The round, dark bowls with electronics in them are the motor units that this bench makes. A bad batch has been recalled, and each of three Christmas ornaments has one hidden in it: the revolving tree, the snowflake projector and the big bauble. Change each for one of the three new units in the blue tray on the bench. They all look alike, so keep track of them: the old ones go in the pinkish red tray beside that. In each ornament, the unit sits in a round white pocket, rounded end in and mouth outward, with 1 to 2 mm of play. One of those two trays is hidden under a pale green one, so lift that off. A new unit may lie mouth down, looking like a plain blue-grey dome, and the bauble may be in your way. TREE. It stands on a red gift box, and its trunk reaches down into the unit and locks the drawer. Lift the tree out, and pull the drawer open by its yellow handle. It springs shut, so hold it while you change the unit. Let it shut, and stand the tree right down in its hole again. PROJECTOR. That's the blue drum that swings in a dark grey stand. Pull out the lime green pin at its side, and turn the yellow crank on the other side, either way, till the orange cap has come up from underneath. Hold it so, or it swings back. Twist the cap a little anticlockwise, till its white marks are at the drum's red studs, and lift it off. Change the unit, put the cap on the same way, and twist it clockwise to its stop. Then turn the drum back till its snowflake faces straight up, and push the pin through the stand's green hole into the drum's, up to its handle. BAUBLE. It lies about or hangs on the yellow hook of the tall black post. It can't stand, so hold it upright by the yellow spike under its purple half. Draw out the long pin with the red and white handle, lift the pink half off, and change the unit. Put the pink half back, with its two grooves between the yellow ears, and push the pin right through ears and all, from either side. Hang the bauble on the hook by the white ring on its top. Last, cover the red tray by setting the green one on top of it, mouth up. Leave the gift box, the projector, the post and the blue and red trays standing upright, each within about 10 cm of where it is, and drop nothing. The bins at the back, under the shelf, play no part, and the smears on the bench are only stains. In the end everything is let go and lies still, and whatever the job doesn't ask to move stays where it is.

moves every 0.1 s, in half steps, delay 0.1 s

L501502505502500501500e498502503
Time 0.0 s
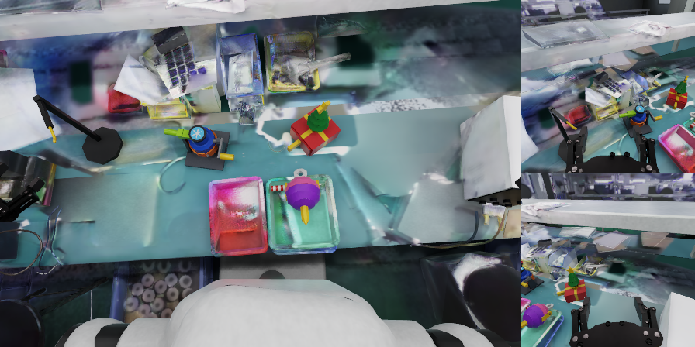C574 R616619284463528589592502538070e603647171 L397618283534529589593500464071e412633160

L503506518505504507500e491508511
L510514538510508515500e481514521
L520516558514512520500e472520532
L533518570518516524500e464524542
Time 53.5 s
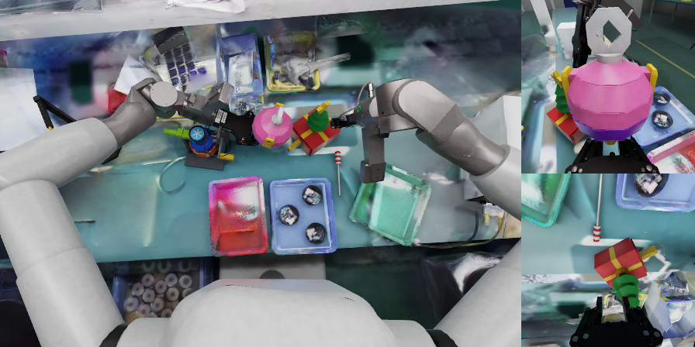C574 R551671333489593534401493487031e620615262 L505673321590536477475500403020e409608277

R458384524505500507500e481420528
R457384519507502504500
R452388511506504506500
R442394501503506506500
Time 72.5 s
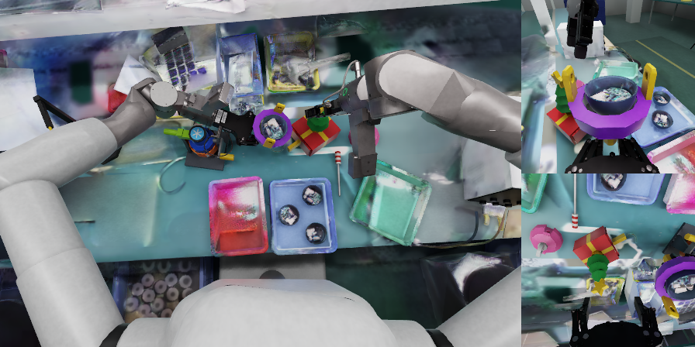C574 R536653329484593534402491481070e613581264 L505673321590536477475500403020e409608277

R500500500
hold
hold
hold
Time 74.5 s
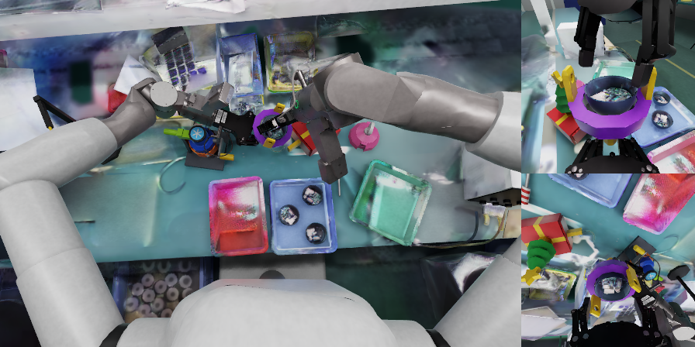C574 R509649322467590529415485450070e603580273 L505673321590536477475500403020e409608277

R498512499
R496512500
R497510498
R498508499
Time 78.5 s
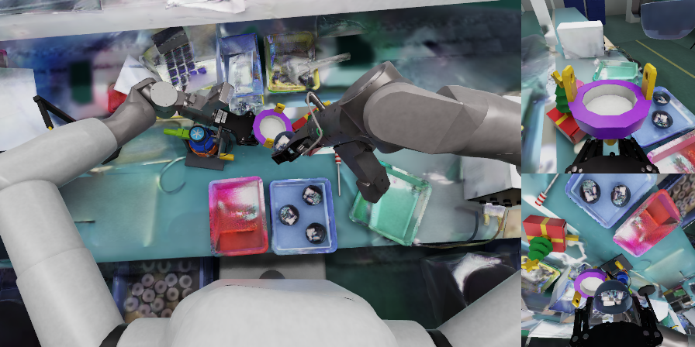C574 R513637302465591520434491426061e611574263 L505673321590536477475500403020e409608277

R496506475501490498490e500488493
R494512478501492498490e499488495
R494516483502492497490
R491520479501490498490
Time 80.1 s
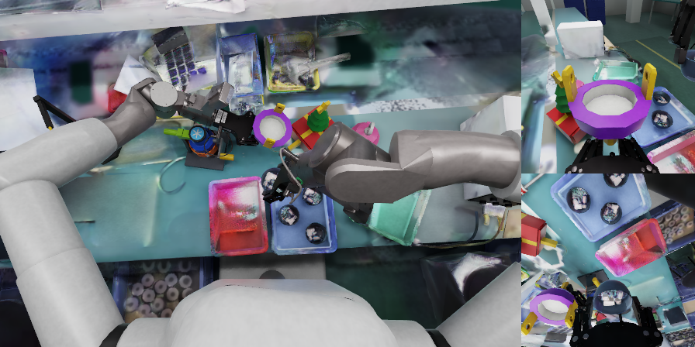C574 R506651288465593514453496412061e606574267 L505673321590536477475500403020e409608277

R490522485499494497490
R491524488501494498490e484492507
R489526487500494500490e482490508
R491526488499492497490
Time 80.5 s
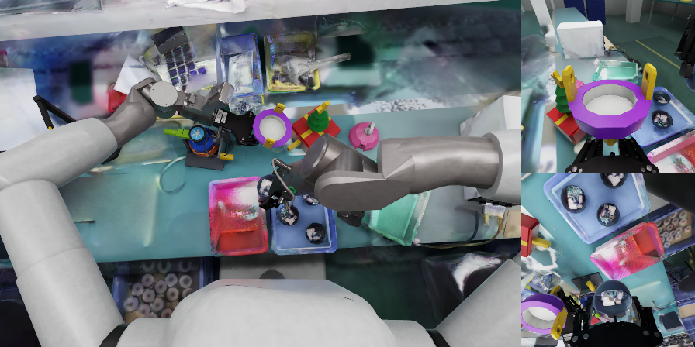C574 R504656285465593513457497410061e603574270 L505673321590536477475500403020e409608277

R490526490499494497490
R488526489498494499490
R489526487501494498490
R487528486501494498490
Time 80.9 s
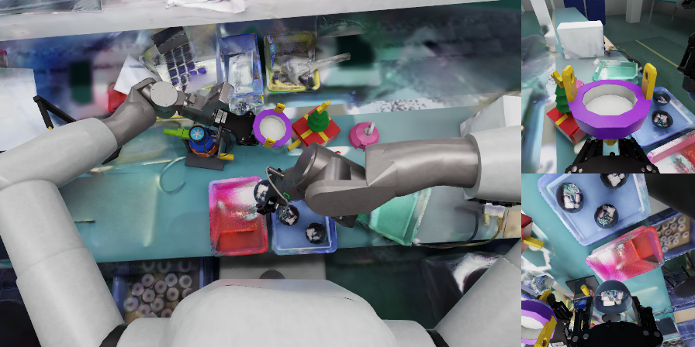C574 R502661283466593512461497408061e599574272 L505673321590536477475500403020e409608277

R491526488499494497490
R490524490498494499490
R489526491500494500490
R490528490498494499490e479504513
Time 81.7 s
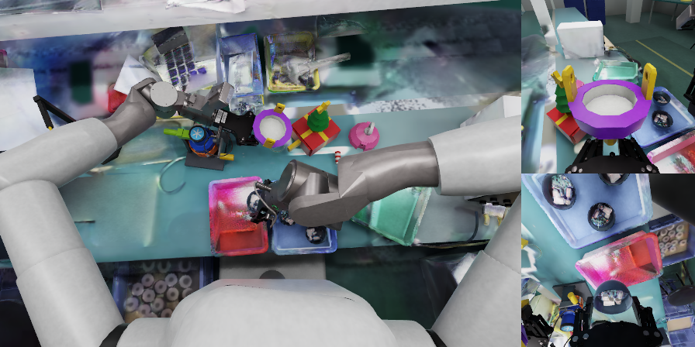C574 R497671280467594510468499405061e592578278 L505673321590536477475500403020e409608277

R491524492498494499490
R490526494498494499490
R490528494
R488528493500496500490
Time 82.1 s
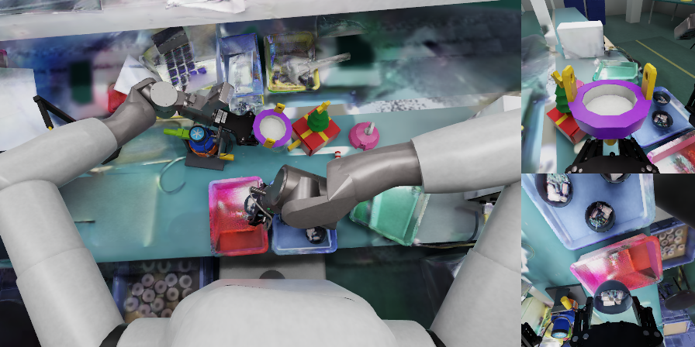C574 R495676278467594509472499404061e588581281 L505673321590536477475500403020e409608277

R490528494501494498490
R490530494
R490530494498496499490
R490528494499494497490
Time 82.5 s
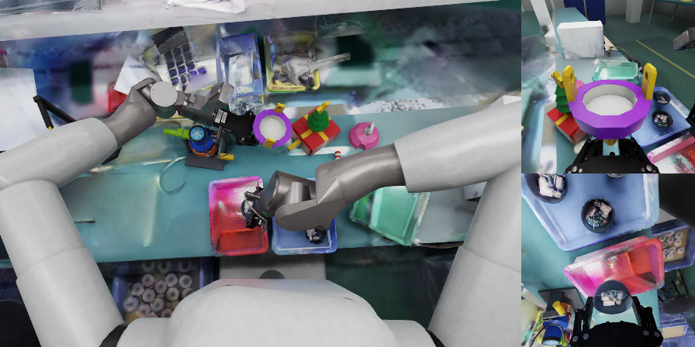C574 R493682278468594508475500403061e584584283 L505673321590536477475500403020e409608277

R490524494
R491526495500496500490
R493530496500496500490
R494532494498496499490
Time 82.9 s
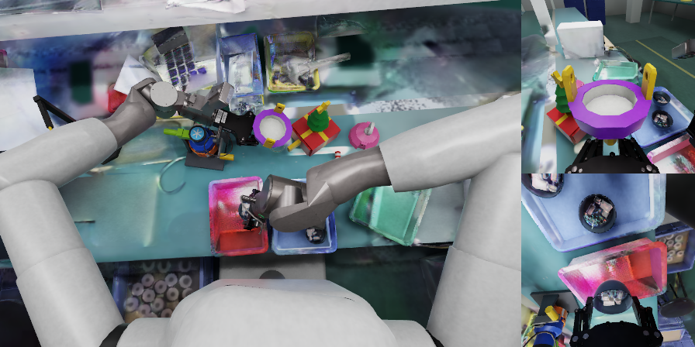C574 R491687277468594507479500402061e581587285 L505673321590536477475500403020e409608277

R493530496498494499490
R493530496
R493530496501496498490
R493530496
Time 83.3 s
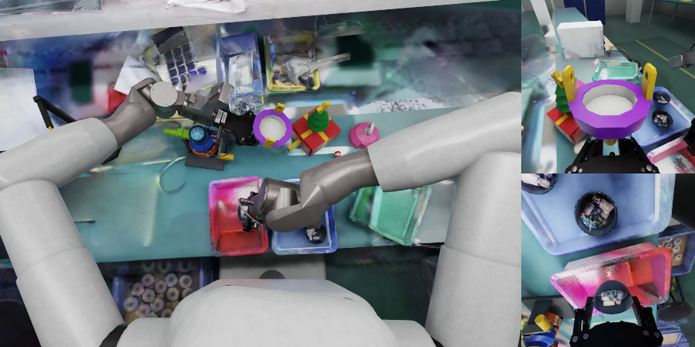C574 R489693276468595506482500402061e578591286 L505673321590536477475500403020e409608277

R494526499499496497490
R497524498
R500522500
R501522498
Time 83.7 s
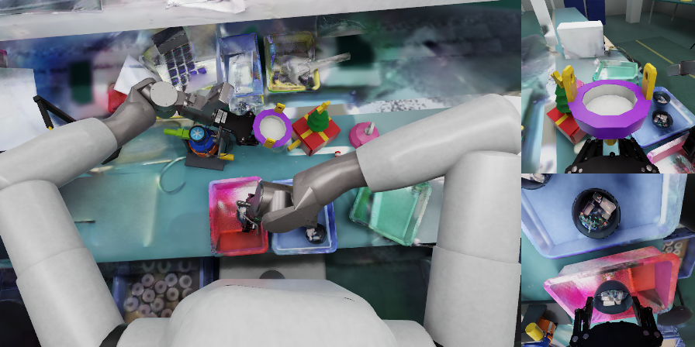C574 R488698276469595506484501401061e575594287 L505673321590536477475500403020e409608277

R501520498e503522502
R501518498e503522502
R498516499
R500512500
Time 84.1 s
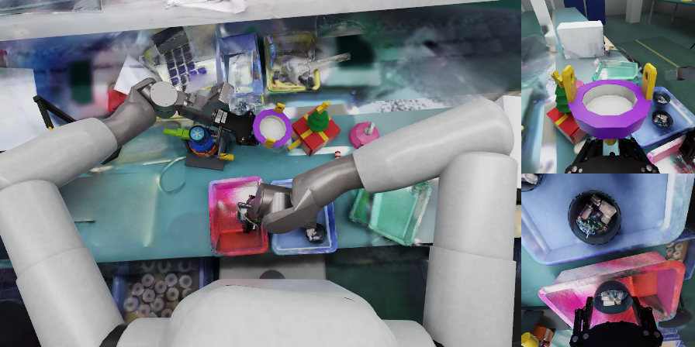C574 R488701276469595505484501401061e575597288 L505673321590536477475500403020e409608277

R501510498
R500510500
R500512500
R500512500
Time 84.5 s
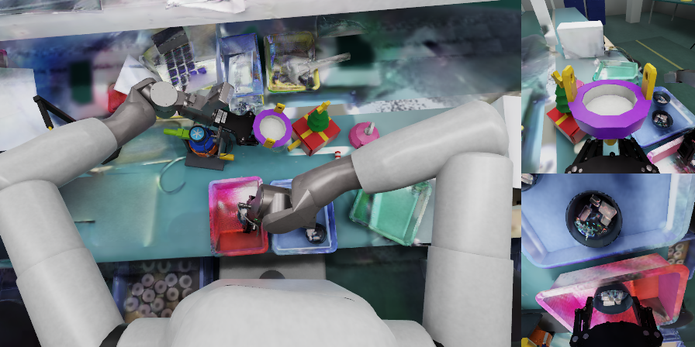C574 R488703276469595505484500401061e574599288 L505673321590536477475500403020e409608277

R500510500
R500508500
R501508498
R501508498e507514500
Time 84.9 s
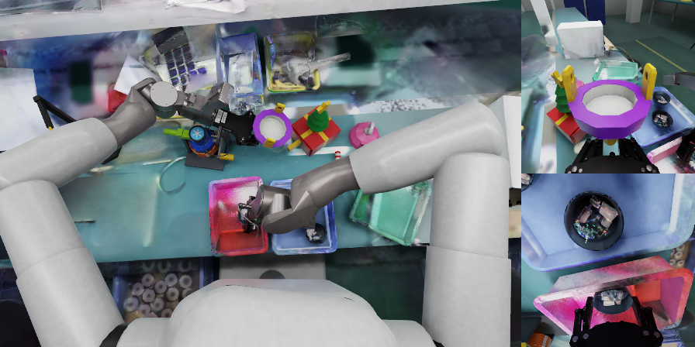C574 R488705276469595506484501401061e574600288 L505673321590536477475500403020e409608277

R500508500e507516500
R500506500
R499506502
R499508502
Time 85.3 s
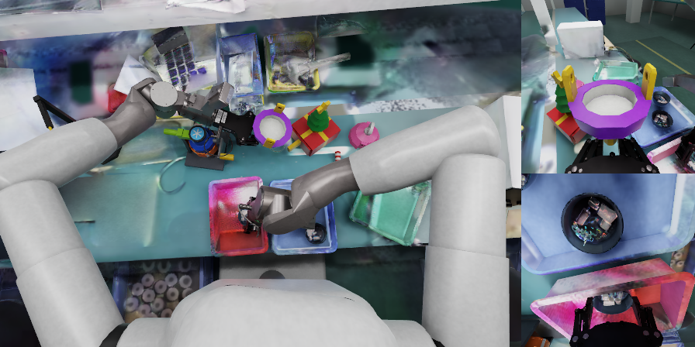C574 R488707276469595505484500401061e575602288 L505673321590536477475500403020e409608277

R500508500
R501508498
R500506500
R500504500500500500514
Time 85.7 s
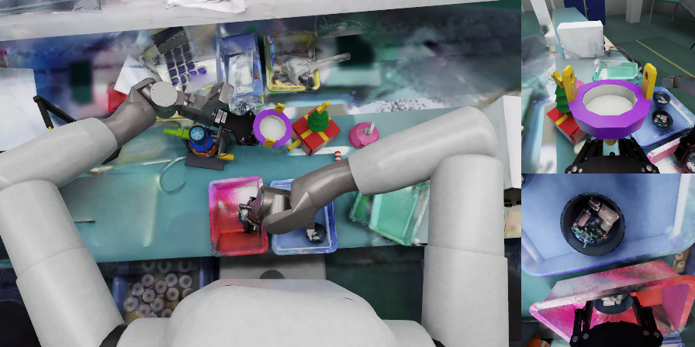C574 R488708276469595505484501401061e574603288 L505673321590536477475500403020e409608277

R500502500499500502510
R501502498500500500508
hold
hold
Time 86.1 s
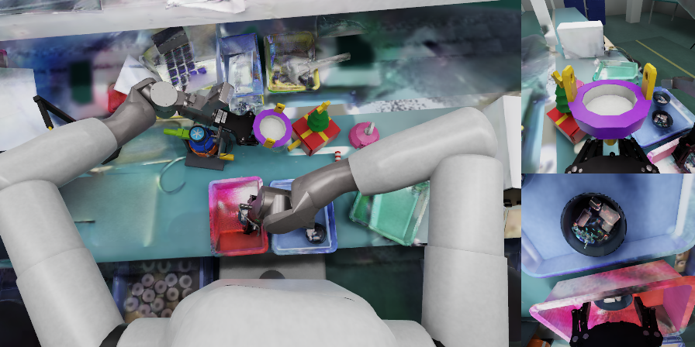C574 R488708276469595506484501401069e575603288 L505673321590536477475500403020e409608277

hold
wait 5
R500482500
R500464500
R496454507
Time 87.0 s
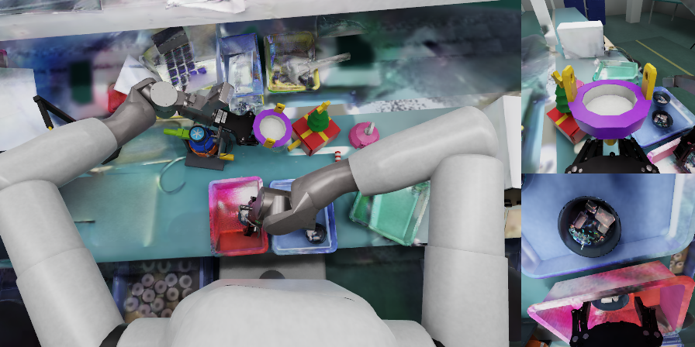C574 R489707275470595505484500401069e575602288 L505673321590536477475500403020e409608277

R496454507
R498426508
R499396506
R494428510
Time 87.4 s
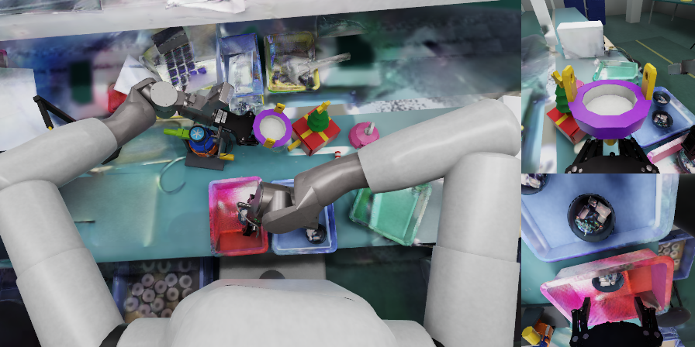C574 R489695275470595504484499401069e577596287 L505673321590536477475500403020e409608277

R494474510
R500496504
R500496504
R500498504
hold
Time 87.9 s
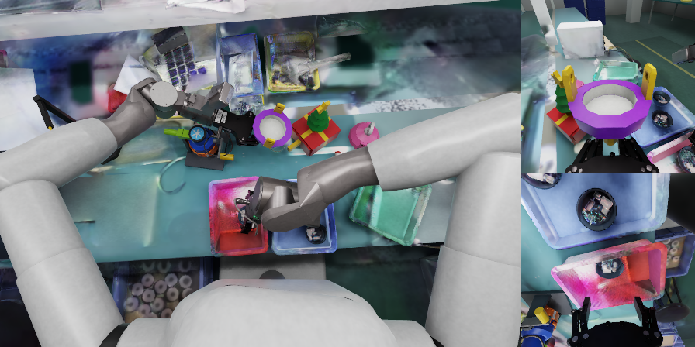C574 R488689276469595505484500401069e579591286 L505673321590536477475500403020e409608277

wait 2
R556514514489512487500e521486491
R656528526466536464500e555460477
R676520528460546461500e564454470
R591502523483526481500e534474481
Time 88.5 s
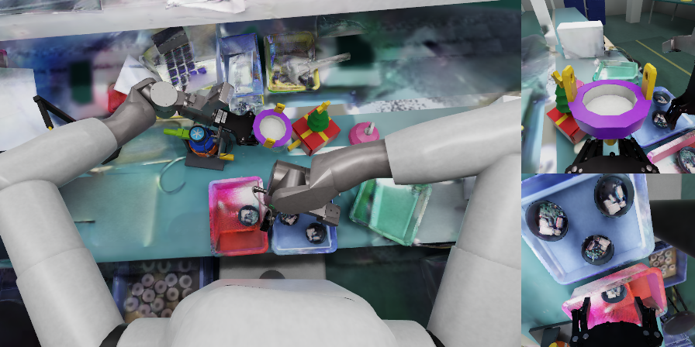C574 R507692277484598493469488406069e584587284 L505673321590536477475500403020e409608277

R522498510498506496500
hold
hold
hold
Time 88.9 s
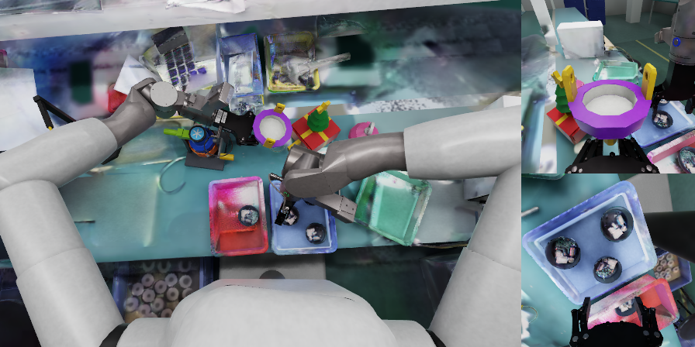C574 R514692279488599489462486409069e587584282 L505673321590536477475500403020e409608277

hold
R511510488499500495500e492496502
R538528462499500481500e474488506
R576542433500500465500e452480507
R608542422498500455500e443476506
R614530435501500454500e447476504
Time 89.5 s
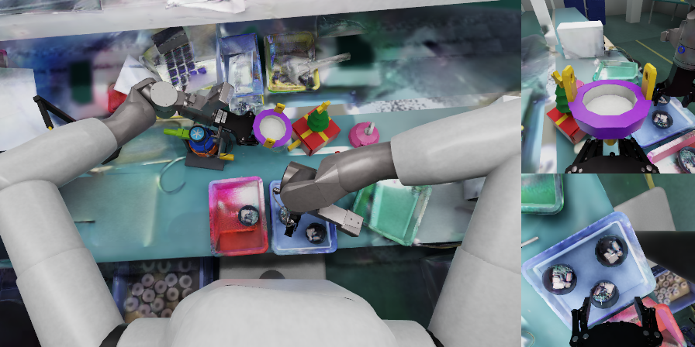C574 R525698271505599489458492409069e582582283 L505673321590536477475500403020e409608277

R584514459502498469500e462482501
R538504483501498487500e484490500
R510500499
hold
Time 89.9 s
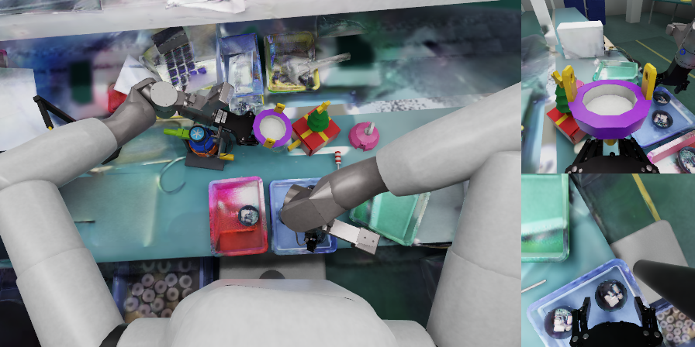C574 R538701263523597489458500409069e576579283 L505673321590536477475500403020e409608277

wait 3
R500508500
R499514502
R500516500
R500512500e518534508
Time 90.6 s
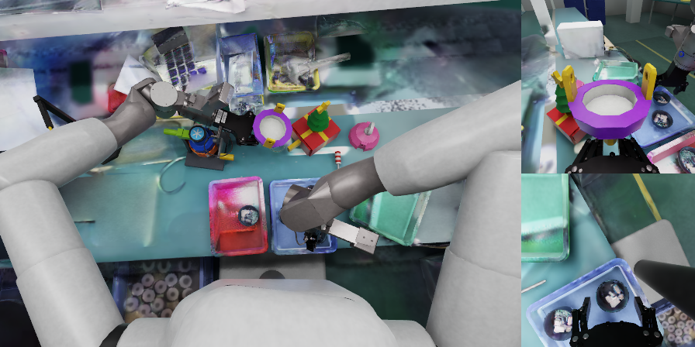C574 R538702264523597490458501409069e575581284 L505673321590536477475500403020e409608277

R499512497e521538508
R495512493
R498512496
R498510499
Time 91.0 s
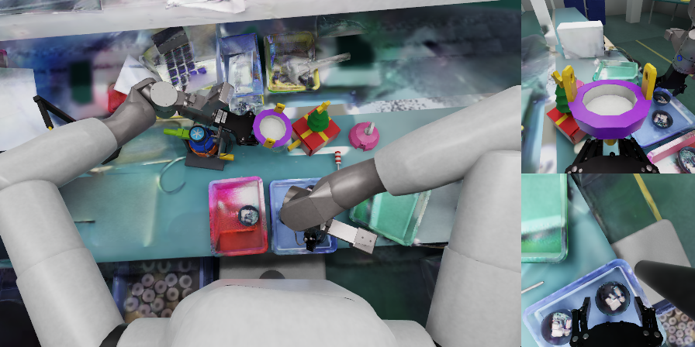C574 R538705264524597490458501409069e578585285 L505673321590536477475500403020e409608277

R499510497
R501510498e514526504
R500508500e516528505
R496508495
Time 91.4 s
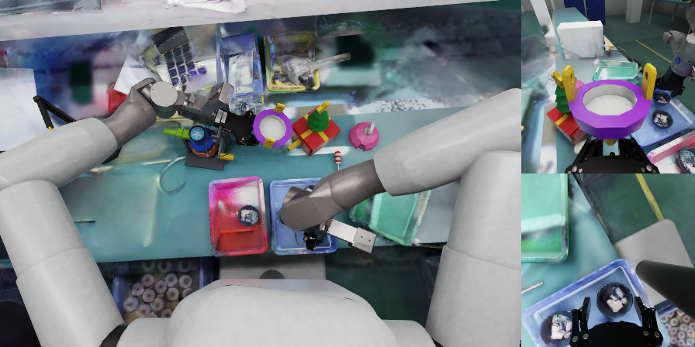C574 R539706264524597490458501409070e578588286 L505673321590536477475500403020e409608277

R498508496
R499508497
R498508499
R500508500e511522502
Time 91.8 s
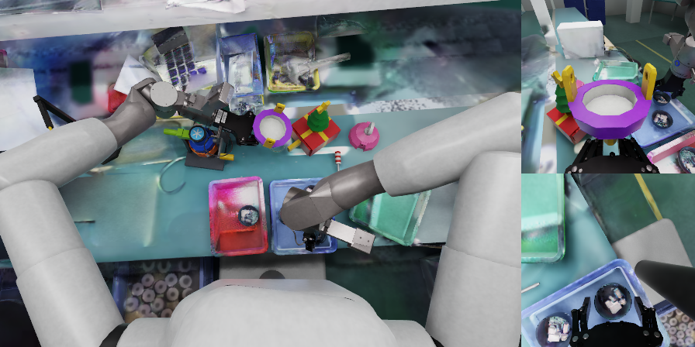C574 R538708264523597490458500409070e580591286 L505673321590536477475500403020e409608277

R500508500e512524503
R498508496
R499508497
R498506499
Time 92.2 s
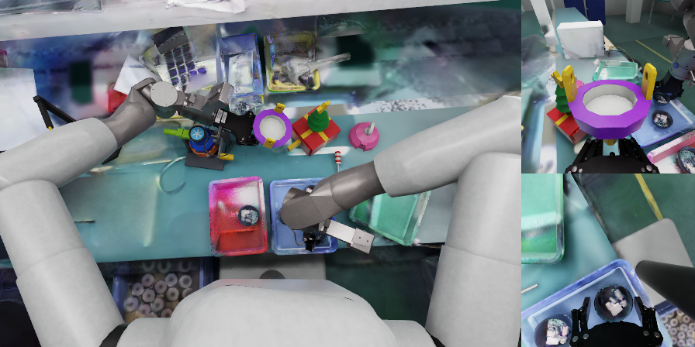C574 R538709264524597490458501409070e581594286 L505673321590536477475500403020e409608277

R498504499498500499460
R500502500498500499460
R499500497500500500460
R499500497500500500460
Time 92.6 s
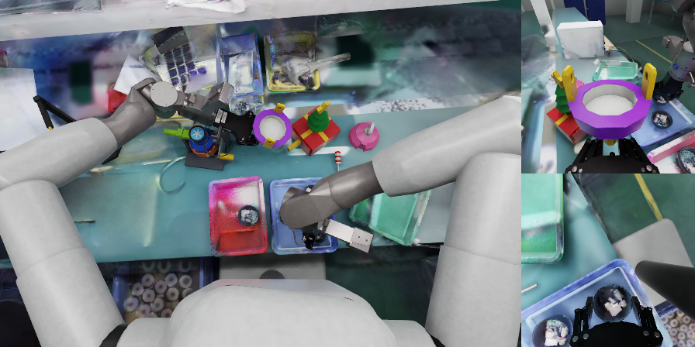C574 R538710264524597489458500409061e581594286 L505673321590536477475500403020e409608277

R499500497500500500460e507508500
Re507508500
hold
hold
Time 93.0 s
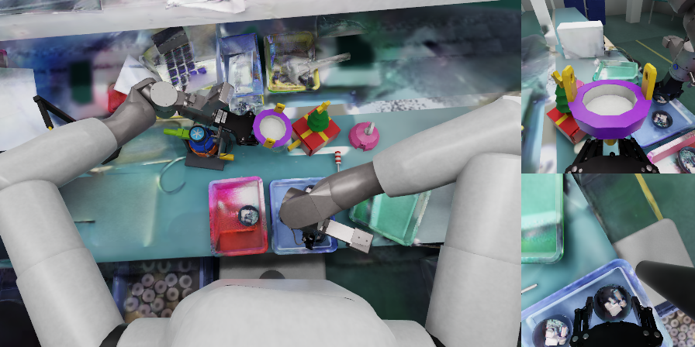C574 R538709264524597490458501409061e581595286 L505673321590536477475500403020e409608277

hold
R500480500
R500460500
R508434518502514504490
R517418531506528506490
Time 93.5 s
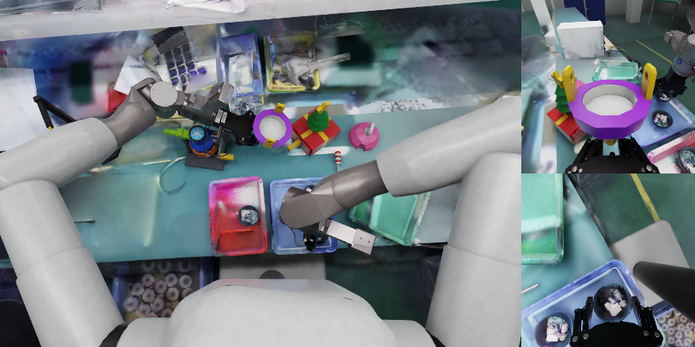C574 R539704263523596487456499410061e583591285 L505673321590536477475500403020e409608277

R518414549508536507490
R516416560508536507490
R512416572507538508490
R507416576505540507490
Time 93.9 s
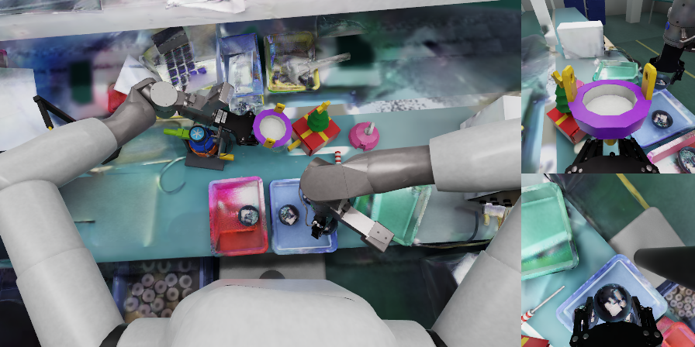C574 R542690269517597485438498421061e594579277 L505673321590536477475500403020e409608277

R496414583504540509490
R489412586504538509490e516460465
R481412588505536507490e501464475
R474414589505534507490
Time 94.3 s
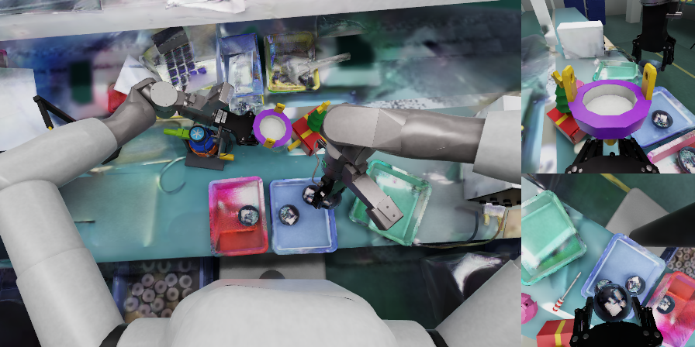C574 R540671285505598481417493445061e599568269 L505673321590536477475500403020e409608277

R466416587504534509490
R463420587503534506490
R455424585501532505490e452476507
R448428581501530505490e448486514
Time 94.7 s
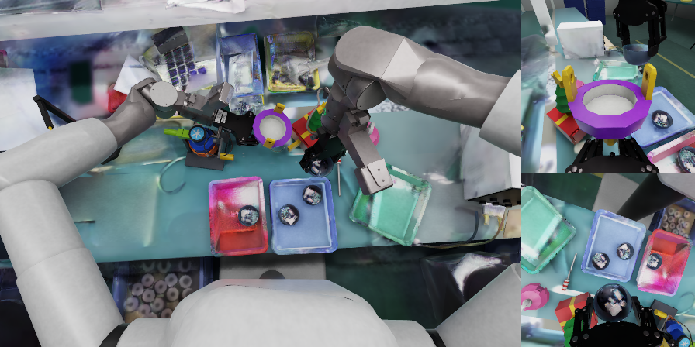C574 R532654301493598481406487467061e592561267 L505673321590536477475500403020e409608277

R458454557499520506490
R476476533501510503490
R485486521500508500490e495512513
R483486520500508500490e498516515
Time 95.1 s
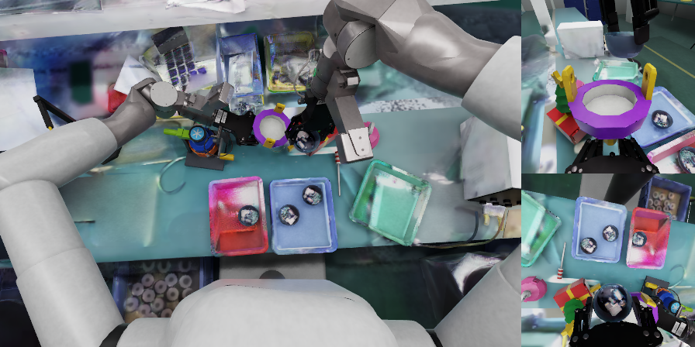C574 R525646310488597481403484480061e585559269 L505673321590536477475500403020e409608277

R478486517500508504490
R480486518499508502490
R482486519499506502490
R484488519499506502490
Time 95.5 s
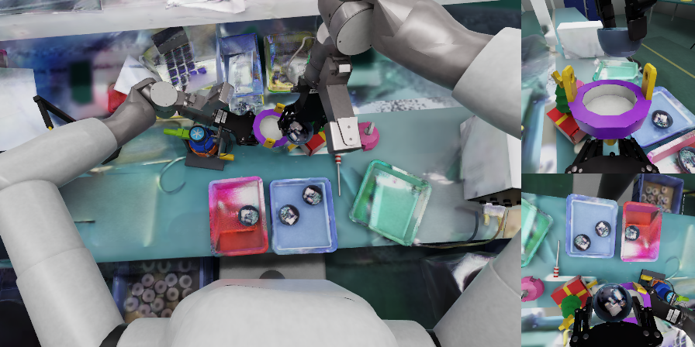C574 R521643314485597481403482486061e583561271 L505673321590536477475500403020e409608277

R483496518499508502490
R479502516500508500490e491516516
R479506513497506501490e493518517
R478504510496504502490
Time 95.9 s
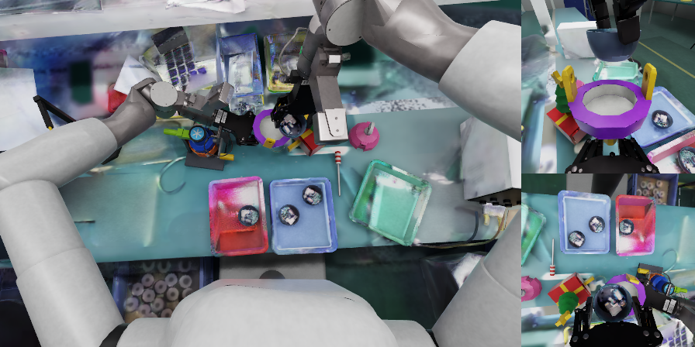C574 R517643317483597481402481492061e580562273 L505673321590536477475500403020e409608277

R484504512499504502490
R485504510499506502490
R485502510
R486502508499504502490
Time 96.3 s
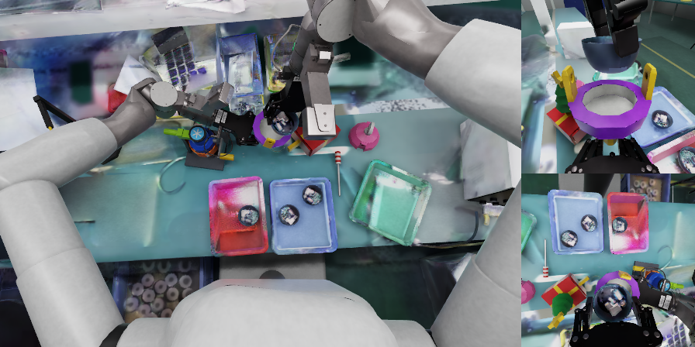C574 R513644319481596480402479496061e577564275 L505673321590536477475500403020e409608277

R489502507
R490502506499504502490
R492502507
R495500504
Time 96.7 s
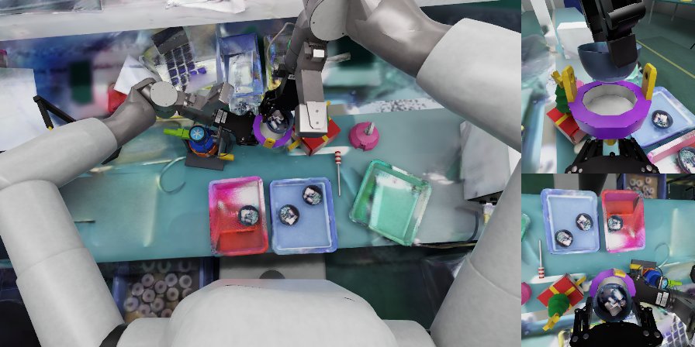C574 R510644320479596480402478499061e576565276 L505673321590536477475500403020e409608277

R499502502
R499506502
R499508502
R499508502
